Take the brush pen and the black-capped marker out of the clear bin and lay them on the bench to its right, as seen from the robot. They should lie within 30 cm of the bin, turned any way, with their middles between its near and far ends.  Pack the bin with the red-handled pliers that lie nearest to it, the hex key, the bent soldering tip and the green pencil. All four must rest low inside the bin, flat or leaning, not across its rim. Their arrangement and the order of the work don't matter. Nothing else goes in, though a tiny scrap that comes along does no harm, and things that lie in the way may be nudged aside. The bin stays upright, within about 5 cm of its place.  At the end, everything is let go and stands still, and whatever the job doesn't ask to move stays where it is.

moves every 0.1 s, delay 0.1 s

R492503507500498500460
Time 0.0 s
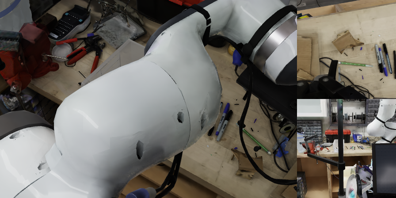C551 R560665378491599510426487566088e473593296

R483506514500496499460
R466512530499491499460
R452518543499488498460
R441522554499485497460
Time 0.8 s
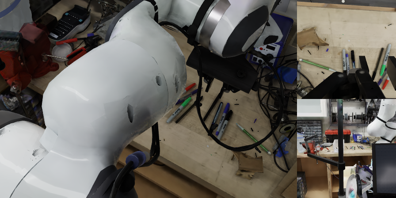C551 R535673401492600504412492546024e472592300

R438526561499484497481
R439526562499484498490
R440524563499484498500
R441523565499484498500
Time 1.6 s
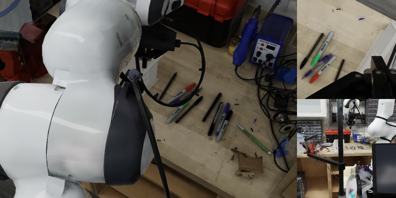C551 R493688436497600499401497510000e474595321

R447522567498485497500
R459518557499488497500
R469514546499491498500
R485508529499496498500
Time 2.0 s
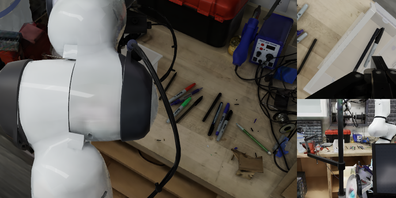C551 R476694453499600497400499493000e475600336

R496502517
R502498507
R503496502
R503497499
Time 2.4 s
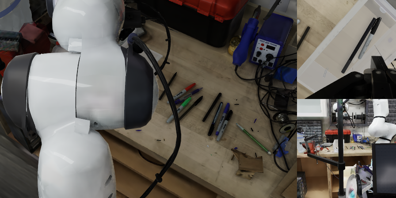C551 R473696459500600498401499490000e475603342

R503498498498501498500
R502499499
hold
hold
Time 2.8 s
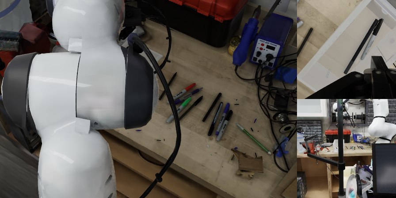C551 R474696458501600497400501491000e475603343

hold
hold
hold
hold
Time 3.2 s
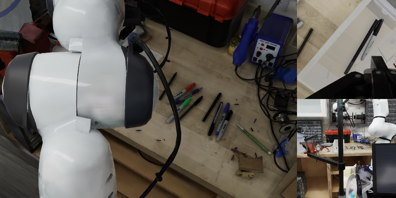C551 R474696459501600496400501491000e475604343

hold
R498496499500497501500
R497493498501495501500
R489511499504484502500
R483530500507474504500
R475557501511463506500
R470578500513456508500
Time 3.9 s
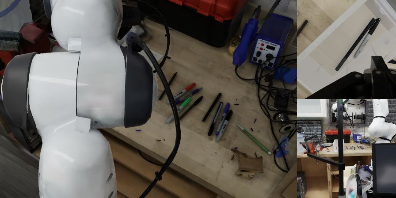C551 R470699460501600499403500475000e475604344

R470590498513456509500
R473594498513458509500
R481588499511467508500
R486580501510474506500
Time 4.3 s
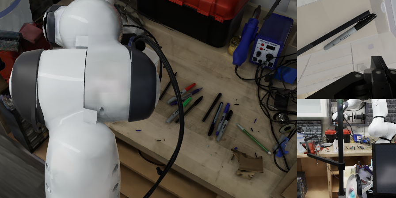C551 R460725460492599507423498437000e476608349

R492566503508483505500
R495554504507488504500
R499542503505492503500
R501534503505495502500
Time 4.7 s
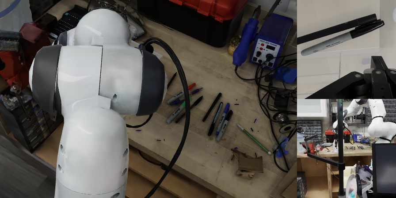C551 R456747460486599510435498424000e479616358

R503527503504497501500
R504523504504498501500
R505520504504498500500
R506518505504498500500
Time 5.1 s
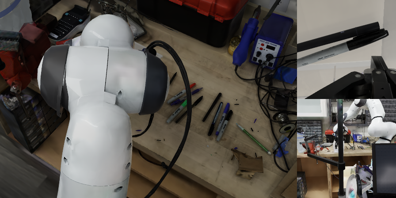C551 R455756459484598510437497422000e480620363

R507514504504498499500
R508510503504498499500
R511505500503498498500
R515502498502499496500
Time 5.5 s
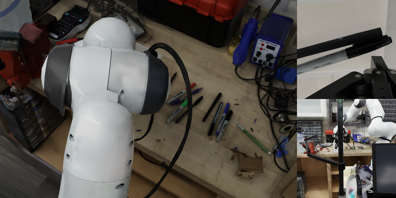C551 R455760459484598510437497422000e481623364

R520501495500499494500
R523500491498499492500
R524499487495499489500
R524497484492500487500
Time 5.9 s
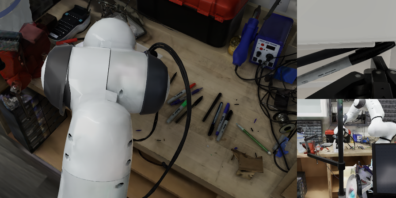C551 R459762459488599509438499421000e480623365

R525498482492500487500
R525498482492501488500
R522497484494501491500
R520497486496501493500
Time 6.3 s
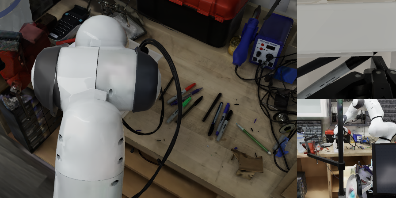C551 R464762455498600501439500421000e477622365

R516496489498501495500
R513495490499500497500
R507486492
R502476493500501499500
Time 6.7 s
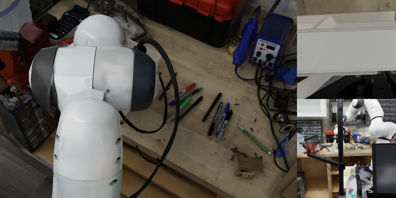C551 R466762454502600499439500421000e476622364

R500466498501507500500
R498459503502513501500
R501463509502525501521
R504470515501536502521
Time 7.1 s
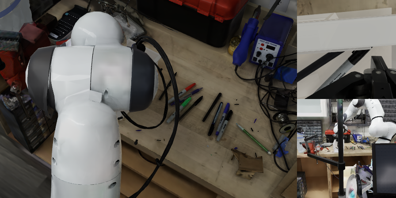C551 R466755456502600500433501426002e475619362

R510482518500542501518
R514490519500545501509
R512497516500538501500
R509501514500531501500
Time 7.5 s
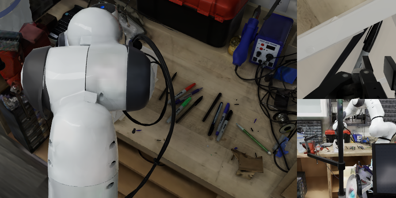C551 R469749461502600500409502459021e474619362

R505503509500519501500
R502502505500511501500
R501501502500506501500
R500500500500504501500
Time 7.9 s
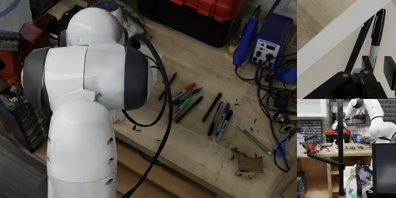C551 R471749464502600500403502477021e473620363

hold
hold
hold
hold
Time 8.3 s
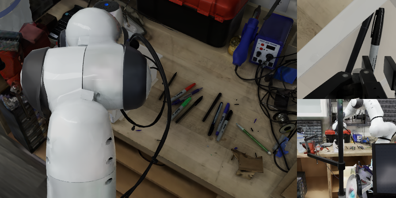C551 R471750464501600500402501479021e473621364

hold
hold
hold
hold
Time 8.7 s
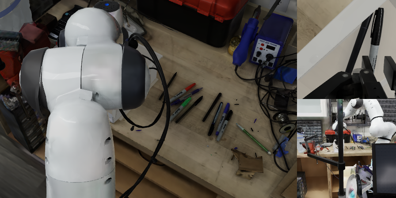C551 R471750464501600500402501480021e472621364

hold
R499506497
R498512496500501500500
R498520495
R498524495500502500500
R498525496501503500500
R498520499502503500500
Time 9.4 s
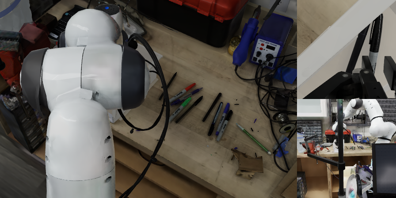C551 R470753462501600498402501481021e472622365

R499517501503503500500
R499514502503502500500
R499514503503502500500
R499512503503502500500
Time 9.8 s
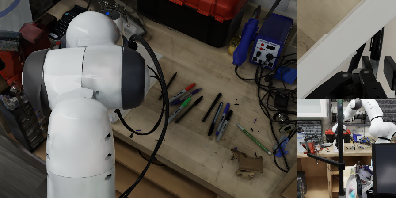C551 R470757461501600497402500481021e472624366

R499512503503502500500
R499512503503502500500
R499511504503502500500
R499510504503502500500
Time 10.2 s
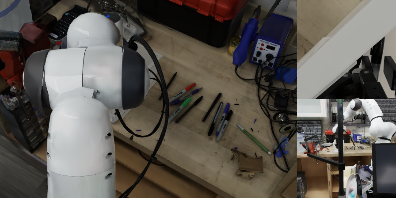C551 R470760461501600497402500481021e472625367

R499508504503502500500
R499506504503502500500
R499505505503502500500
R499505505503502500500
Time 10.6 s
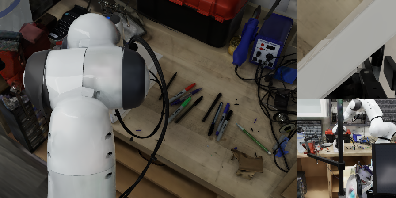C551 R470761461501600497402500481021e472625367

R499505503
R500504501
R500502499
hold
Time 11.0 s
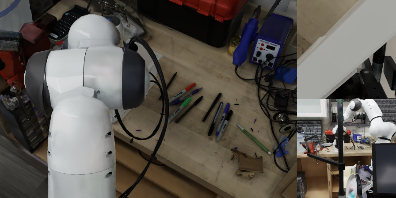C551 R470762463501600499401500483021e472626368

hold
R500500498
R500500498
R500500498
R500499498
R500499498
R500499498
R500500498
R500500498500500500479
R500500498500500500479
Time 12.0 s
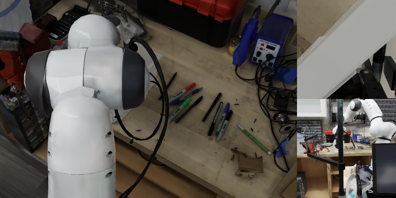C551 R470762463500600500401500483020e472626368

R500500498500500500482
R500500499500500500488
R500500499500500500488
R500500499499500500488
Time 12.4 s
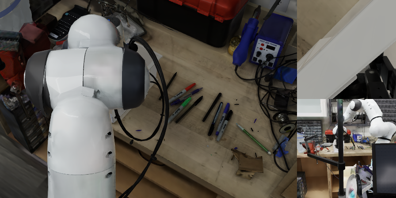C551 R470762462501600500401501483012e472626367

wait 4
R500490497
R500480495
R500467494
R500455495
R501440494
R501430493
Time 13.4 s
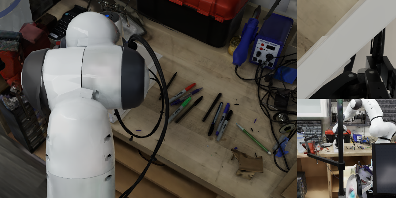C551 R470755461501600499401500483012e472622364

R505416490
R508406489500499500490
R524405484500498500490
R538408479500496500490
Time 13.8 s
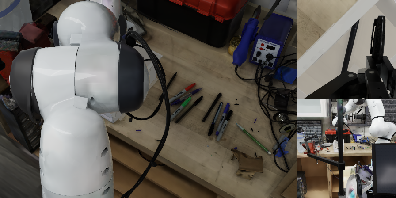C551 R471733460501600499401501483012e472612355

R556420475500493501490
R567431473500491501490
R570440472500490501490
R567444472500490502490
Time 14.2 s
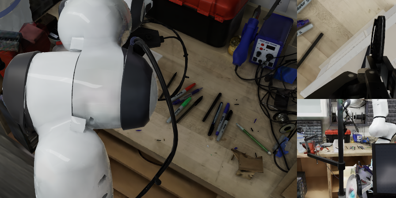C551 R487709454503600499402502479012e475603342

R553457480500491502490
R539468488501493503490
R520497497501494503490
R508522502501496503490
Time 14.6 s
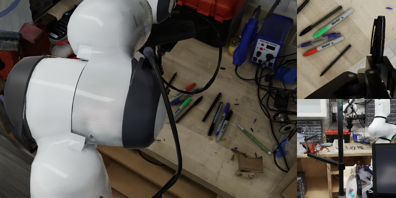C551 R505698447504600499404503473012e478600335

R501553504501497503490
R500576509502497503490
R500590511503497503490
R501595512503498502490
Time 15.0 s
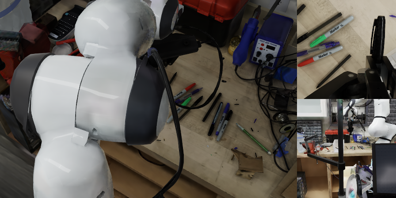C551 R506713445503600497404502472012e479602339

R502587513503498502490
R502578514503498502490
R502562515504498502490
R502551516504499502490
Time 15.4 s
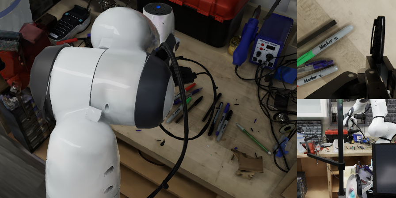C551 R506741444502600496404501471012e482609350

R502539516504499502490
R503532516504499502490
R503525516504499502490
R503522516504499502490
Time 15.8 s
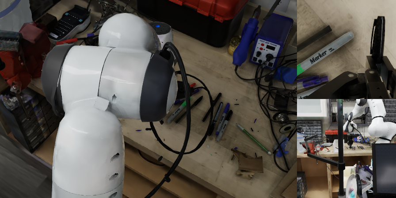C551 R506754444502600496404501471012e483615357

R503518517504499502490
R504516517504498502490
R504510518504498501490
R504505518504499501490
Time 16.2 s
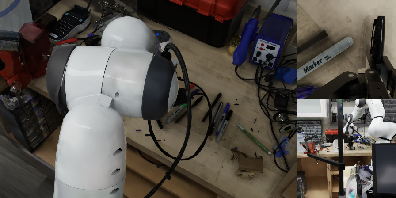C551 R505760444502600497404501471012e484618359

R504501518503499501514
R504500518503499502508
R504499518503499502508
R504500517503499502500
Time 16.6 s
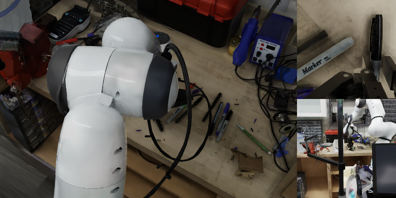C551 R505761444502600497404501471020e484618360

R504501514503499501500
R503502509
R501502505
R500501502
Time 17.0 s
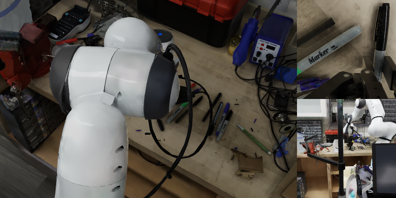C551 R506761448501600499404501470019e485620361

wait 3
R500498499
R500499499
R500499498
R500499498
R500499498
R500499498
R500499498
R500499498
R500499498
R500499498
R500499498
R500499498
R499488496
R498477493
R496452491
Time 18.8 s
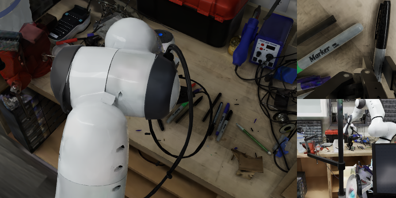C551 R506761448501600500405501470019e485619361

R494432488
R485416491499502496500
R476408494499504493500
R461412501499507487500
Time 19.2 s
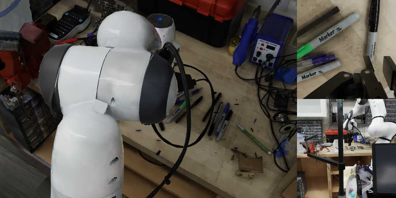C551 R505743449502600503405503470019e482611353

R452420507499510483500
R445436514500513479500
R444448522502515476500
R454475526502514477500
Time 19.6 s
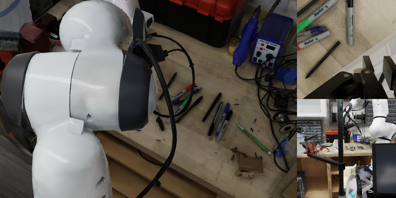C551 R489719453517598505404517477019e474603343

R465498528502513480500
R484533523501510485500
R498561520500508488500
R507579516499506491500
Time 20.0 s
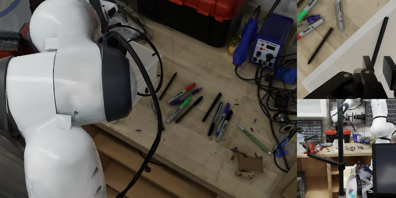C551 R474718456532595505406532486019e467605346

R509586516501504494500
R507572516502503495500
R506555516502502495500
R504530516502502495500
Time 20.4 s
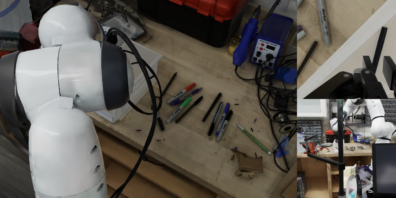C551 R475742456534594502407534488019e466614357

R504512516502502495500
R504501515503502495500
R504498513503501496500
R504499511502501496500
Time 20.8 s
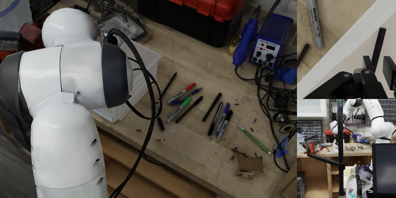C551 R475748458534594502407534489019e465617360

R504500510502501496500
R503501509502501496500
R502502506501501497500
R501503503
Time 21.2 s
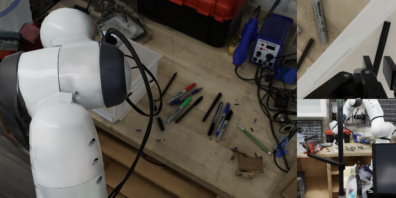C551 R476747460537593504408537490019e464618361

R501501501
hold
R501499499
R501498498
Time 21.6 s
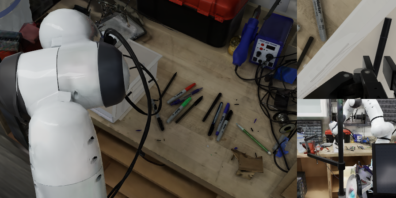C551 R476748461538592504408538491019e464619362

R500499497
R500499497
R500499497
R500499498
R500499498
R500499498
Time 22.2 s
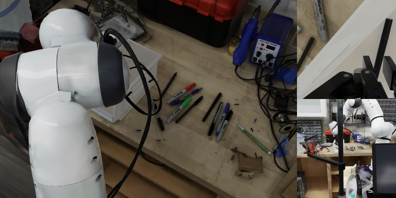C551 R476748461538592504408538491019e464619362

R499498499
hold
R500507499
R501516499
R501523499
R501528500
R501527502501499501500
